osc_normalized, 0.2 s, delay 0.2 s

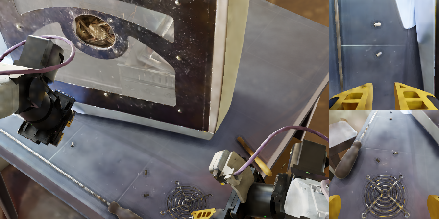R 194 -142 84, 36 81 -47, 91 -41 0, 86. L 326 143 92, 32 -10 -94, 83 -44 33, 18. Camera -189 -67 833, 61 1 -80, 1 -100 0

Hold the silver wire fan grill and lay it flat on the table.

[-0.008, 0.004, 0.000, 0.004, 0.000, 0.005, -0.86, 0.006, 0.001, 0.003, 0.000, 0.000, 0.000, 0.60]
